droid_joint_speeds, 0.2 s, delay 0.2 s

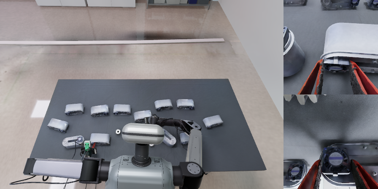R joints 15 158 -73 -57 -81 -101, 485 -60 50, 49 11 -86, -21 98 1, 38. L joints 36 102 -40 141 75 -114, 242 383 48, 85 5 -52, 7 -100 1, 38. Camera -129 7 1303, 57 1 -82, 5 -100 2

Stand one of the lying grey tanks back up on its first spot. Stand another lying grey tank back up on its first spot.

[0.02, -0.14, 0.23, -0.09, 0.00, 0.81, 1.00, -0.31, -0.22, 0.22, -0.64, -0.26, 0.13, 1.00]
